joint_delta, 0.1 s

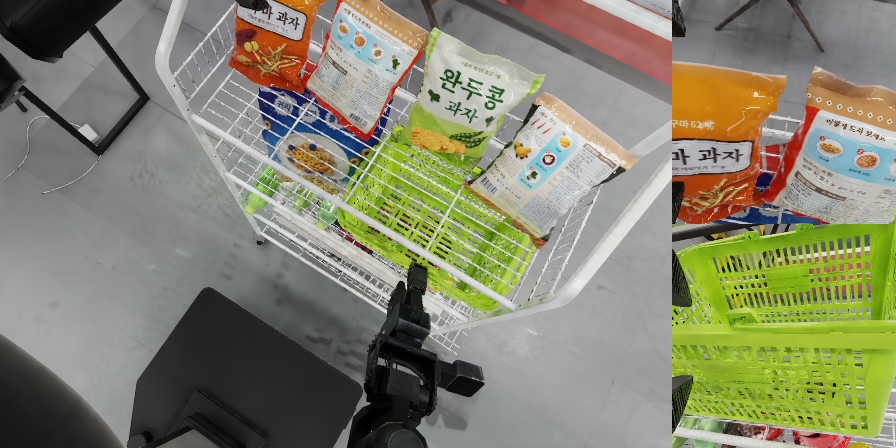R joints 21 -28 18 -101 -122 -5 -12, 378 -206 -58, 74 25 -62, -64 0 -76, 52. L joints -53 23 -36 -81 -52 40 -90, 626 203 200, 34 -11 -93, -93 -14 -33, 97. Camera 191 -163 749, 24 15 -96, 52 -85 0

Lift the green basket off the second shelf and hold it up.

R456515514554498513508500
